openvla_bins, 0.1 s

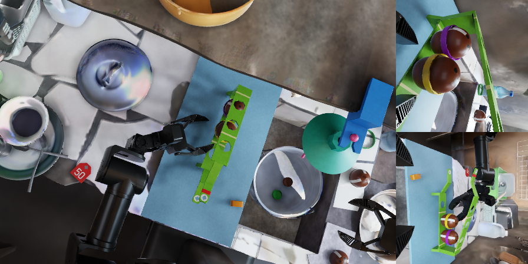R 375 218 947, -88 -33 34, 40 -90 15, 77. L 35 3 1120, 87 -14 48, 22 97 -11, 70. Camera 1380, 12 -13 -98

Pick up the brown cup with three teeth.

128 128 128 128 128 128 206 127 128 128 128 128 128 190
